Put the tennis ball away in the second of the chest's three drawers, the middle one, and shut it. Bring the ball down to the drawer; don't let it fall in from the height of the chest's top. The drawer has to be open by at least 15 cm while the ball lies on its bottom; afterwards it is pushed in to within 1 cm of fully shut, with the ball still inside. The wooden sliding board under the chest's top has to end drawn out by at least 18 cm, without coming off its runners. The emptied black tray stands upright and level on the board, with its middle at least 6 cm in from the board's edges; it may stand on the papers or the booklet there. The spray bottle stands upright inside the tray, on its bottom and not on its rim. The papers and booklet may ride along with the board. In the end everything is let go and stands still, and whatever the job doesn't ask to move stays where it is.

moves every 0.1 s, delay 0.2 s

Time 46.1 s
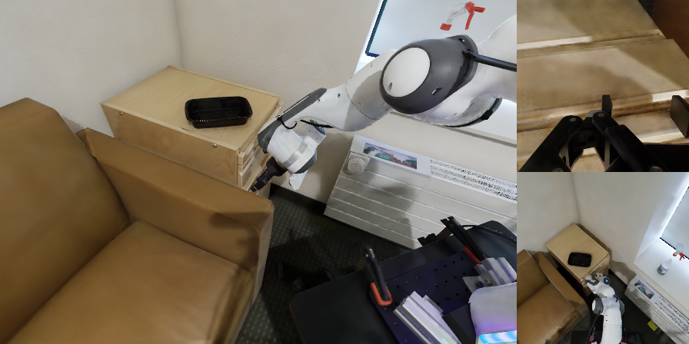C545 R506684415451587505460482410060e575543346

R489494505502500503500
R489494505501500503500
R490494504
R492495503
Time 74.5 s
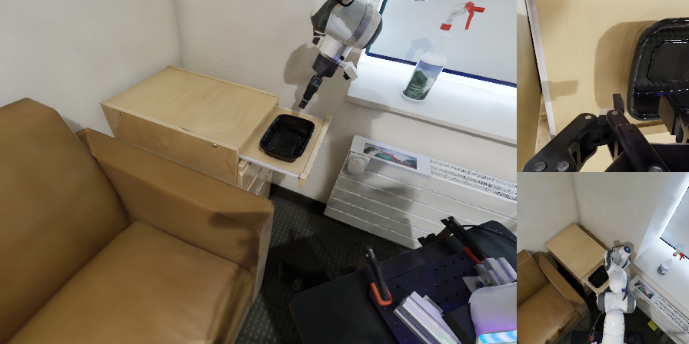C545 R543612447468594489466478409040e584497348

R499501502
R499501502
R499501502
R499501502
R499501502
R499501502
R499501502
R516486502502507500507
R534472502504514500507
R549458500506520500515
R556447494506524501510
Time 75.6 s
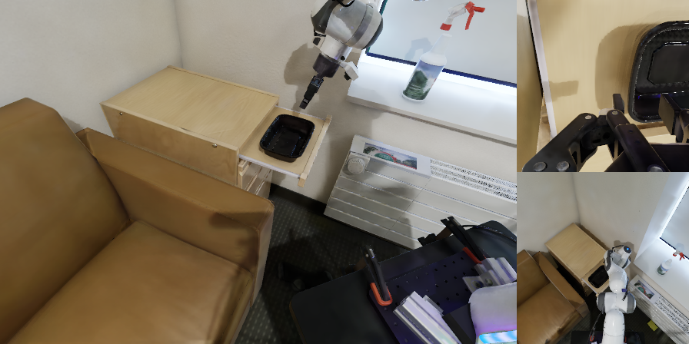C545 R545612448469595491464479409043e585495347

R558443488506526502516
R557443484506526502509
R555445482506526502515
R554447482506526501508
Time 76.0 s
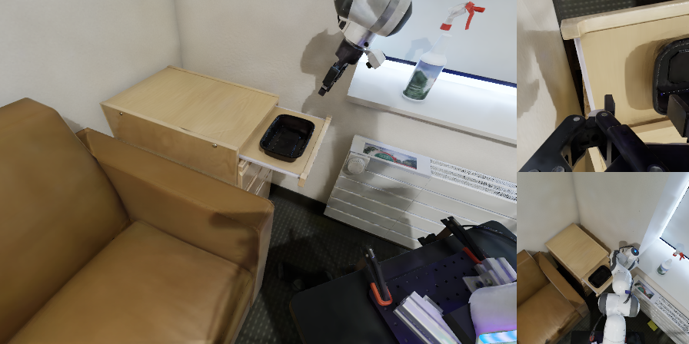C545 R562599452470595503447486416059e589483342

R554450484506527501515
R555451486507527502508
R555454489507527502514
R555456491508527502508
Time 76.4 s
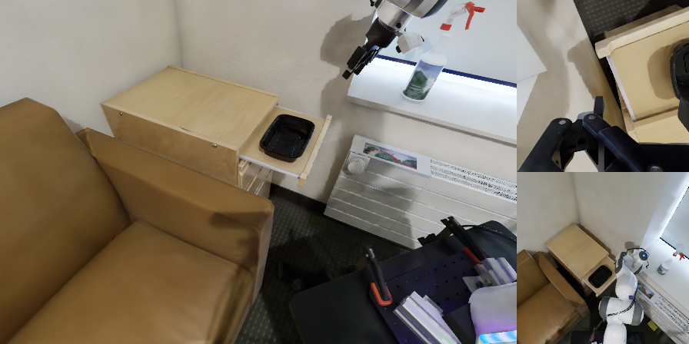C545 R580583451473595516429492430076e593469334

R555458494508527502508
R555460496508527502500
R550466498507525502500
R545471500507523502500
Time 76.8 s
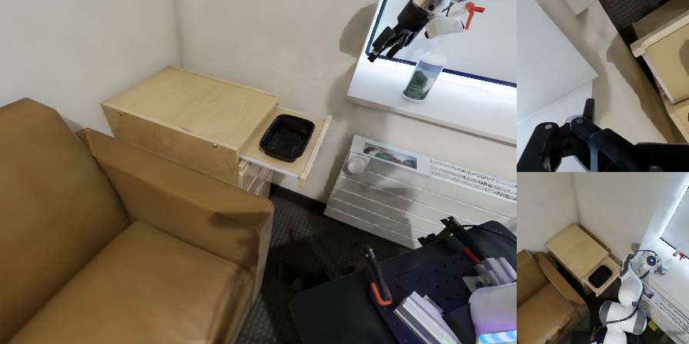C545 R598570452479593529414497449088e597461326

R539476501506521501500
R537478503506520501500
R538479504506520501500
R538480504506519500500
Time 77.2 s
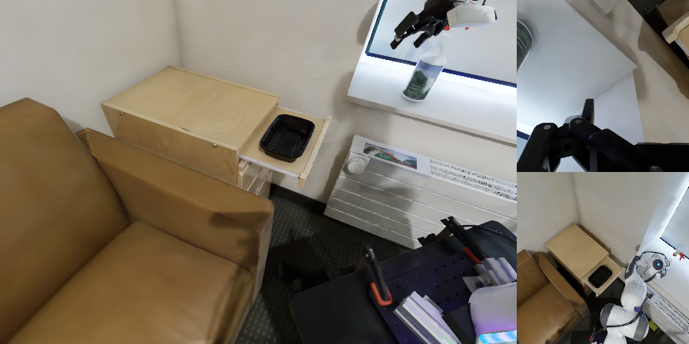C545 R613561453486591538405499468088e599458322

R540480505506519500500
R541480507506519500500
R539480508505518500500
R540479510506519500500
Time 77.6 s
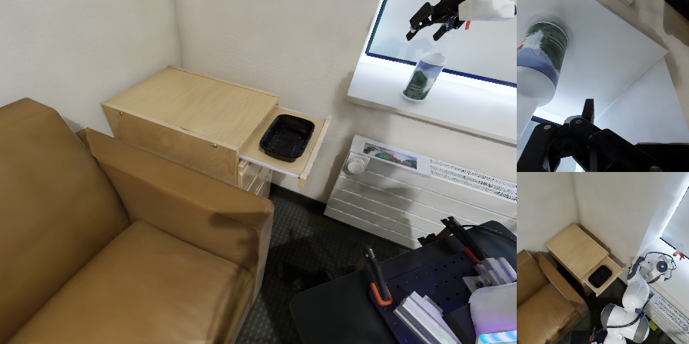C545 R625556456493589545401500485088e600457321

R541479513506519500500
R539480514506518499500
R529486512504513499500
R525490513504512499500
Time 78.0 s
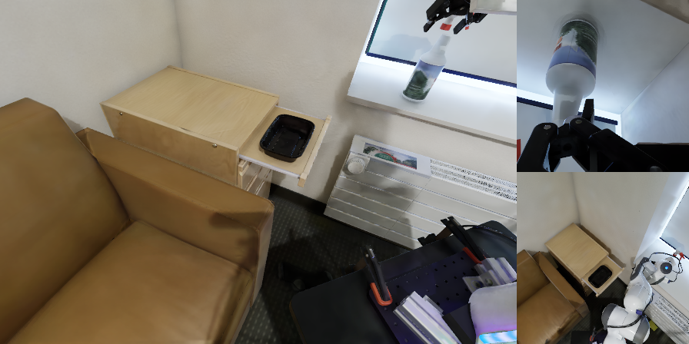C545 R636551457500587549400500501088e601457321

R522493513504511499500
R522494513504510498500
R520494512503509498500
R517495512503508498500
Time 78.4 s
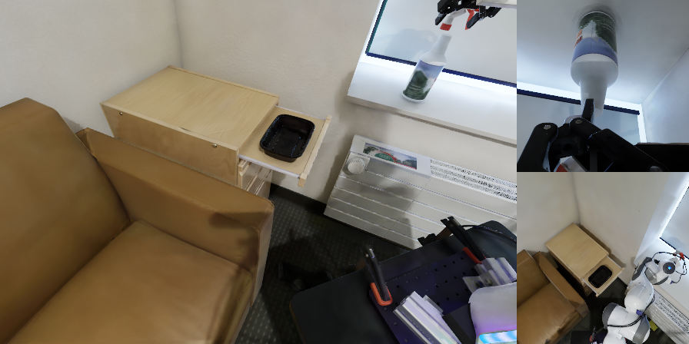C545 R644546459506586551401499513088e601457322

R515495511503507499500
R514496510503507499500
R513496510503506499500
R513496509503506499500
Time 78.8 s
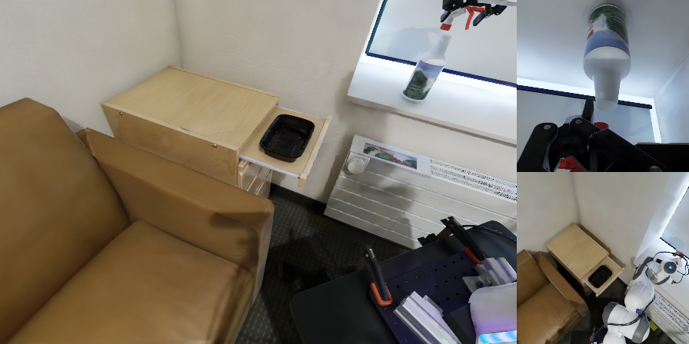C545 R648545461509585552402500518088e601458323

R512496509502506499500
R510498508502505499500
R507499508502504498500
R505500507501503499500
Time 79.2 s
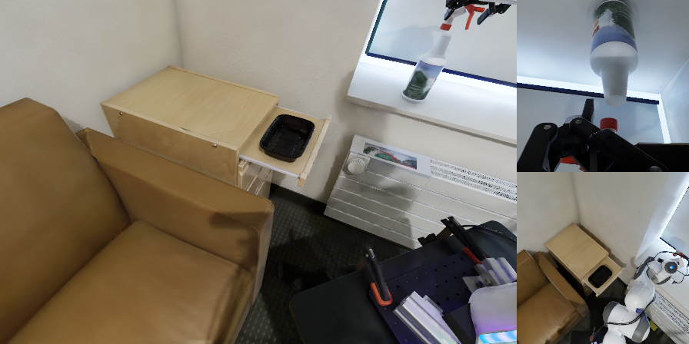C545 R651543462511584553402499522088e601459323

R504500506501503499500
R504500506501502499500
R504500505
R503500505
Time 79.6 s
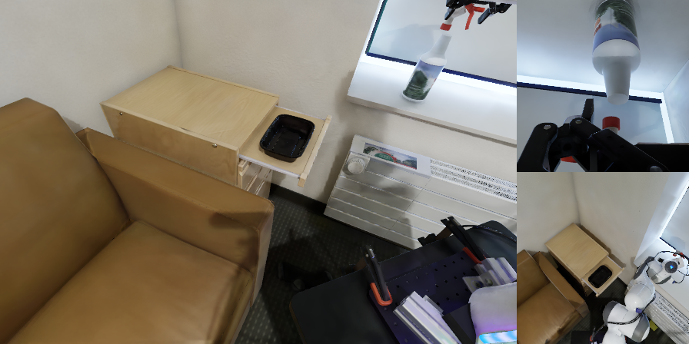C545 R651543462512584553403499523088e601459324

R503500504
R502500502
hold
hold
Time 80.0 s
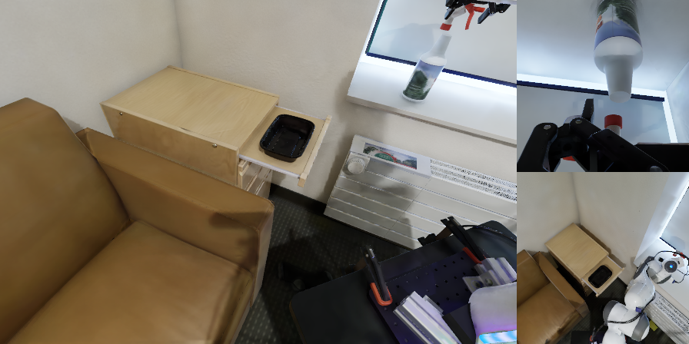C545 R652543463513584553403500524088e600460325

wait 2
R504510509
R509521518
R513531527
R514539533
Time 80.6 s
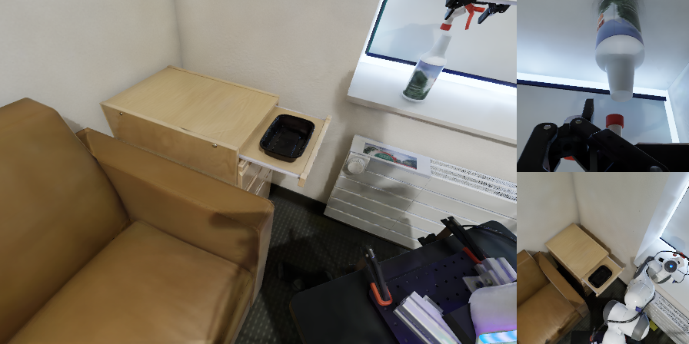C545 R653544464514583553403501525088e601461326

R512542536
R510540536
R506529530
R504524526503498501500
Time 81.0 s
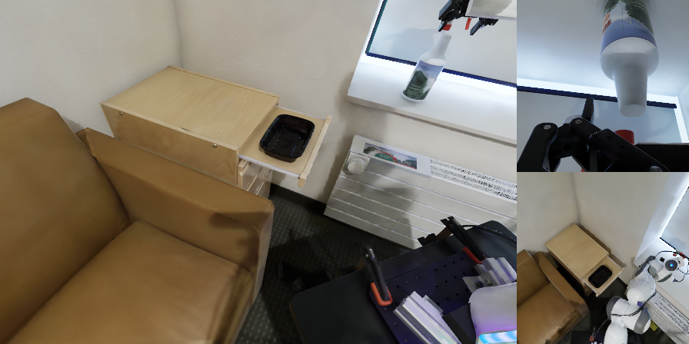C545 R656553469515584552403501526088e602467333

R502519523503498501500
R501516520503498502500
R501514518502498502500
R501512516502498502500
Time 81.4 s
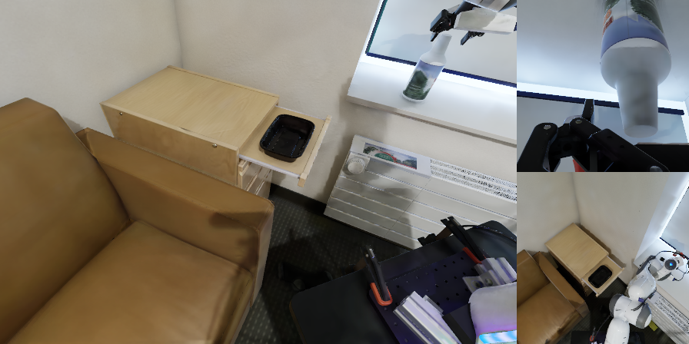C545 R659563476516584552404502527088e604476340

R501510514502498502500
R500510512502498502500
R499509511502498502500
R499508511502498502500
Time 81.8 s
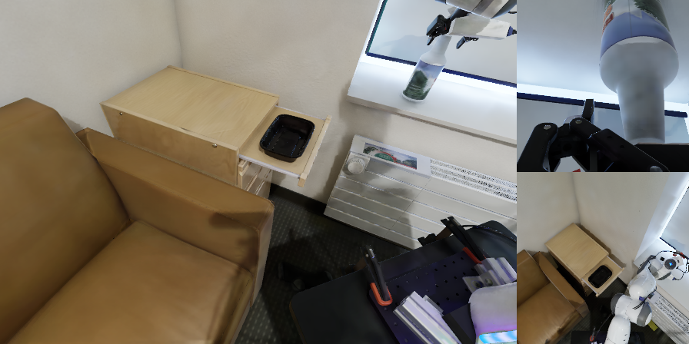C545 R660566480516584552404502526088e605481343

R499508511502498502500
R498505509502498503500
R498503507502499503500
R498501506502499503500
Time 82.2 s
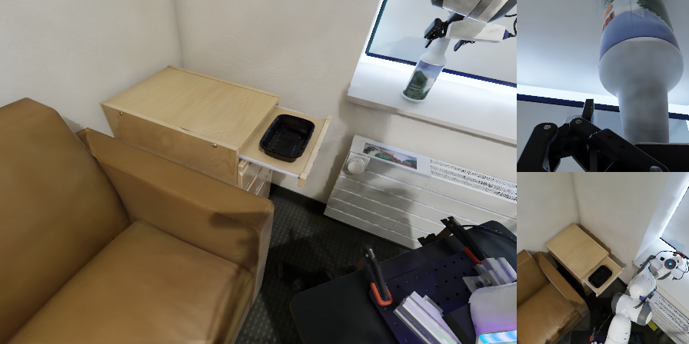C545 R660569481517584552404503526088e605483345

R497500505502498503500
R497500504501498503500
R497500504501498502500
R498501503
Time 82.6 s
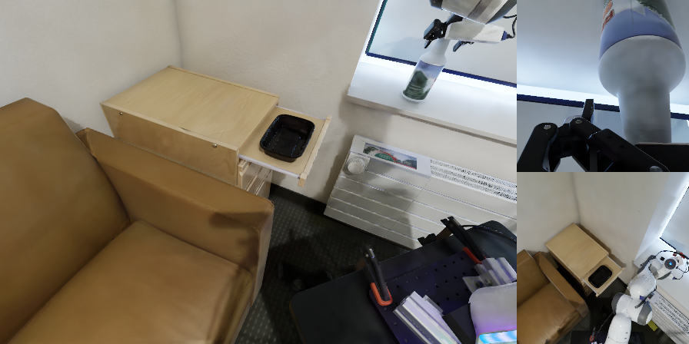C545 R660569482516583553404502526088e606484345

R498501501
R498501500
hold
hold
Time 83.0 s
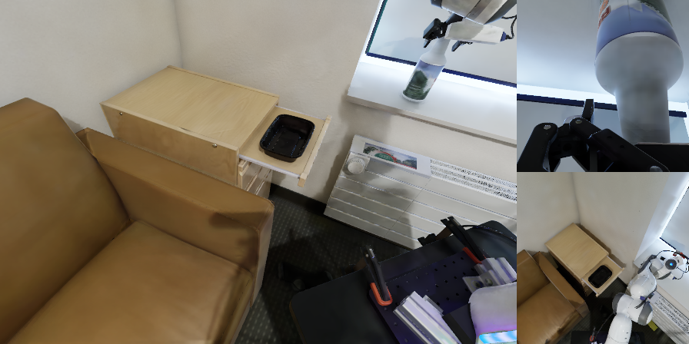C545 R660569483514583554403501525088e606485345

hold
R499500499500500501460
R500500499500500501460
R500500499500500501460
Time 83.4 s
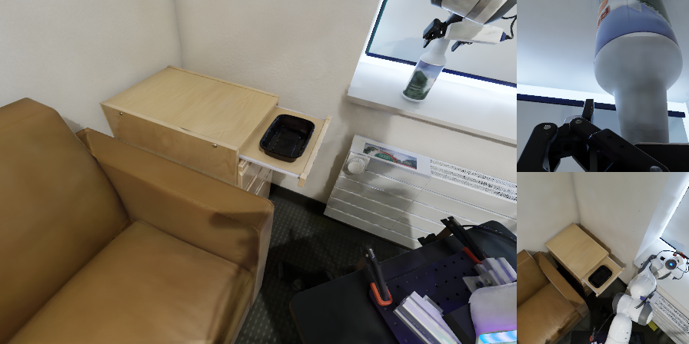C545 R659569483514583554403501525087e606485345

R500500499500500500460
R500499499500500500460
R499499500500500500460
R499499500500500500460
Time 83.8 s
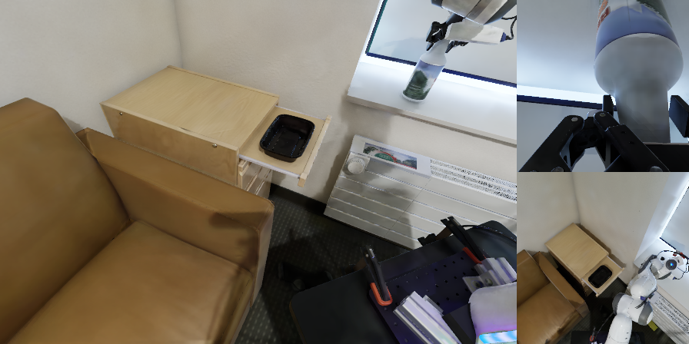C545 R660570483514583554403500525053e607485345

R498500499500500500460
R498500499500500500461
R498500499500500500462
R498500499500500500462
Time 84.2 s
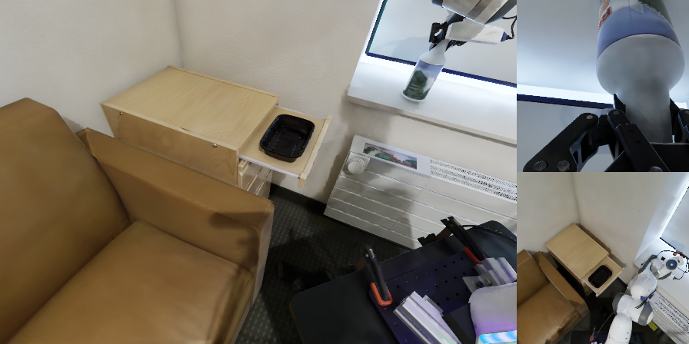C545 R660569483514583554403500525038e607485345

R498500499
hold
R498500499
R498500499
R498479499
R498458499
R499459499
R503460500
R508466500
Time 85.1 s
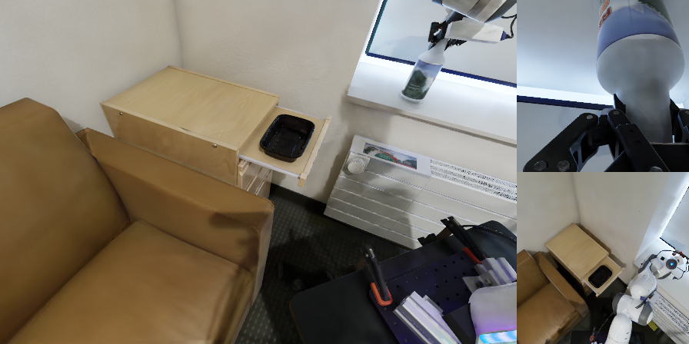C545 R658568483512584553403499523038e606484345

R510474499501503498490
R511478499501503498490
R511479499501503498490
R509481500501502498490
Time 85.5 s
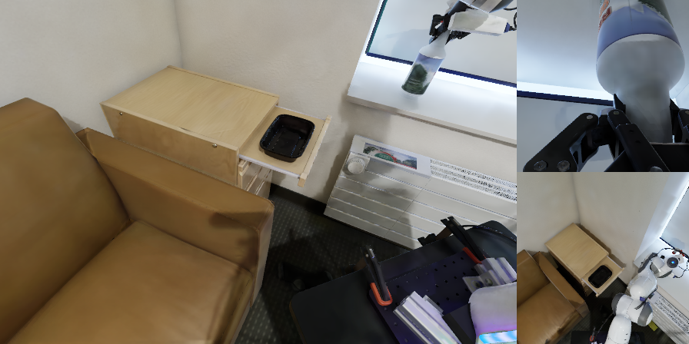C545 R657564483511584553403498523038e606482344

R505485500
R501491500
R499498500
R498502500
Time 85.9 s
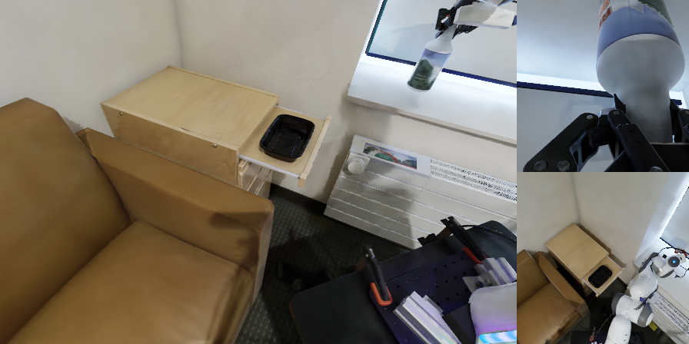C545 R660559483514583554403500525038e606481343

R499504500
R500504500
R501503500
R502501501
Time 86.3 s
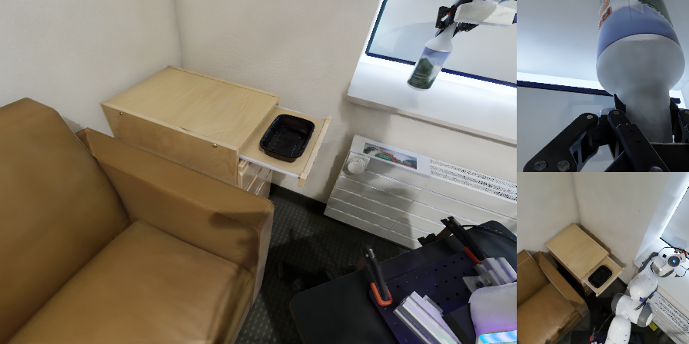C545 R659558483514583554403500525038e606480343

R502501501
R501500502
R501500502
R501500502
R488500496500498499490
R474500490500497499490
R461500484501495500490
R465499484501496500490
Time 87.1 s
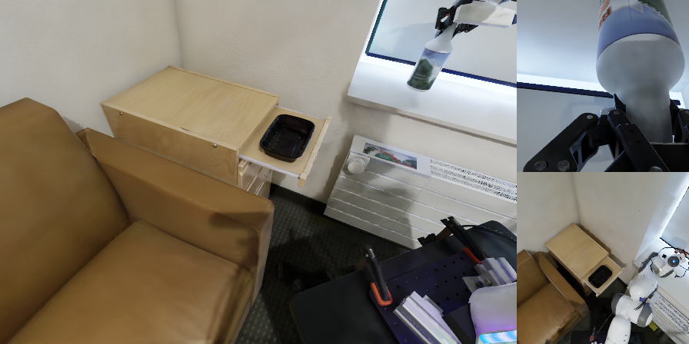C545 R659559483514584553403500525038e606480343

R462497479501495500490
R461495476500495501490
R458495473500494500490
R453495471500493500490
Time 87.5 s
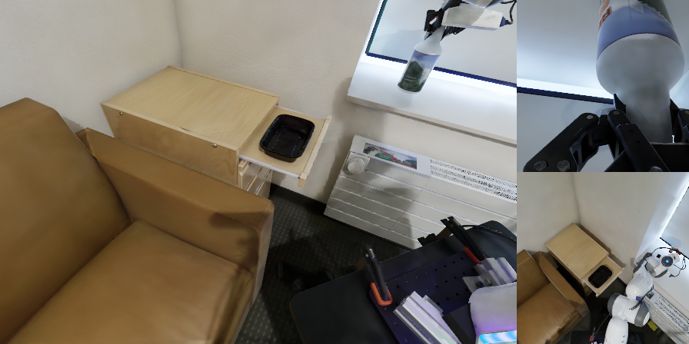C545 R648561480512583554402501522038e601476340

R451495470501493500490
R451495470501493500490
R465495475501494500490
R466495475500494500490
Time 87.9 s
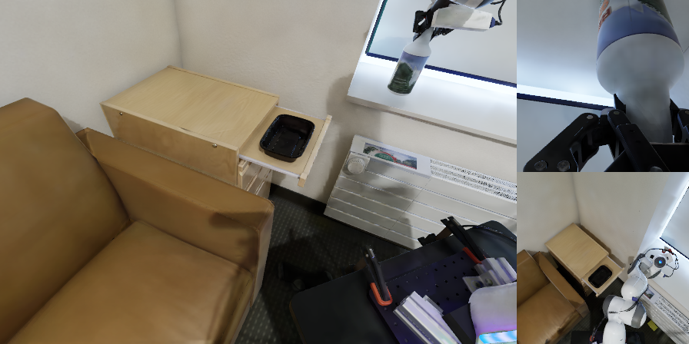C545 R635561475510583554401500517038e596471335

R465495475500494500490
R460494474501493500490
R468494479501494500490
R465494478501494500490
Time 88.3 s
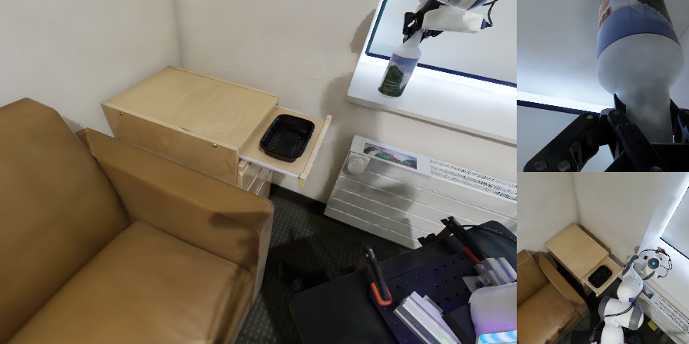C545 R625561469507584554401500513038e593466331

R464494477501494500490
R460494475501493500490
R455494473501493500490
R453494472501493500490
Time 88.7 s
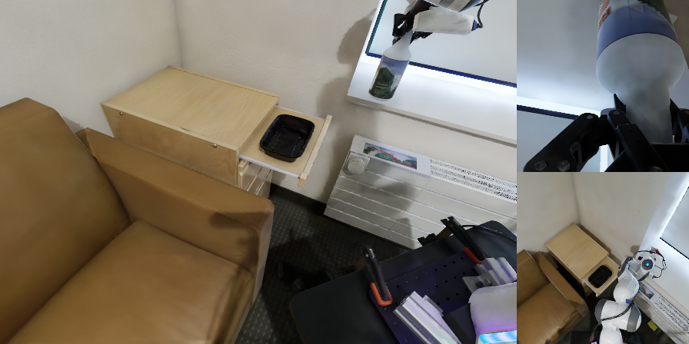C545 R614561465505584554400500508038e590463327

R453493472502494500490
R468493478502496501490
R470493478501496501490
R470493478501496500490
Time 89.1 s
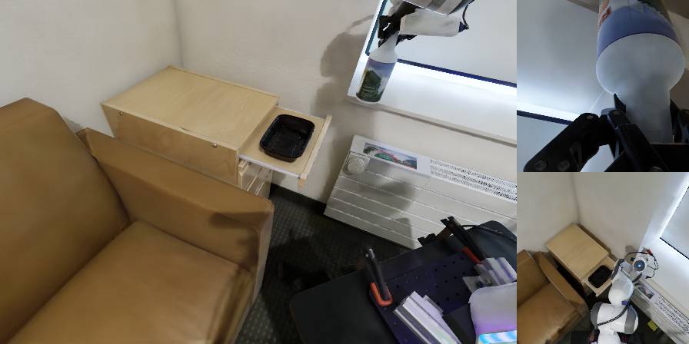C545 R602562459502584554400501502038e587460322

R464493476501496500490
R472492481502497500490
R469493480502497501490
R468493479502496501490
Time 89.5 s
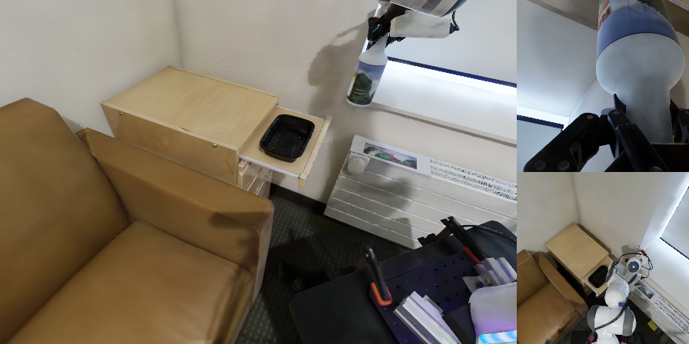C545 R590562453499584554400501497038e585457318

R464493477501496501490
R474492482501497501490
R471492481502497501490
R469492480502496500490
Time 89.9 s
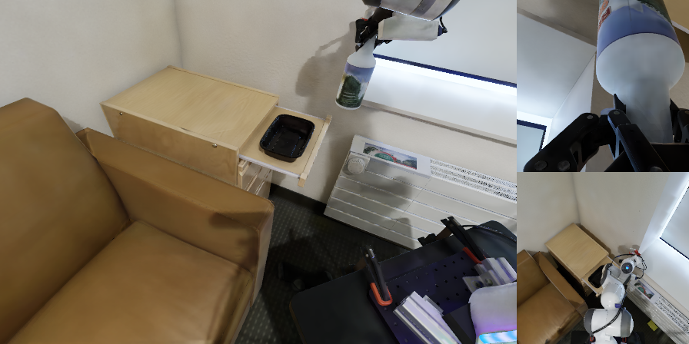C545 R579563448496584554400501493038e583456314

R465493478502496500490
R459494476502495501490
R457493475502495501490
R457493476502495501490
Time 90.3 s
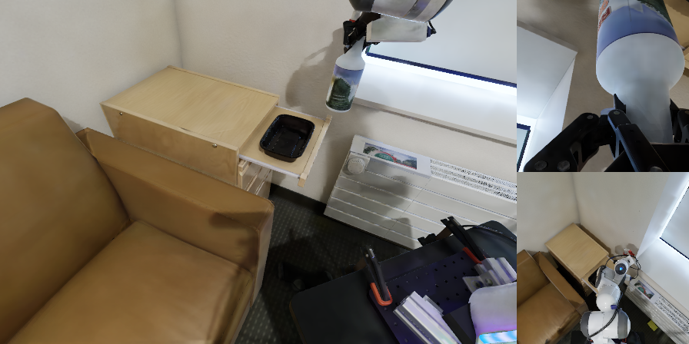C545 R569563443494584554401501488038e580455311

R473492482502497501490
R473492483502497501490
R472492483502496501490
R466492481502496501490e501493486
